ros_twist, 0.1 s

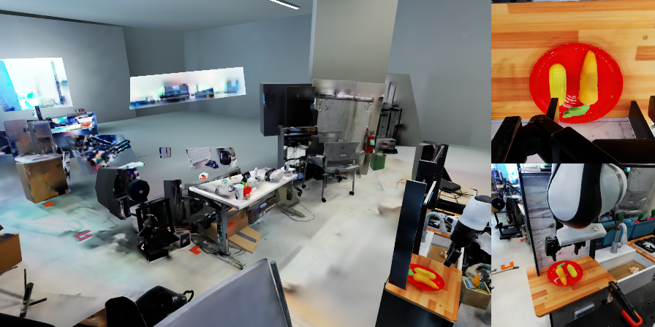R 546 202 172, 17 1 -98, -4 100 0, 87. Camera 553 1550 992, 65 -69 -33, -73 -69 0

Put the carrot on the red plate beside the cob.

twist: {linear: {x: 0.000, y: 0.000, z: 0.000}, angular: {x: 0.00, y: 0.00, z: 0.00}}
gripper: {position: 0.087}
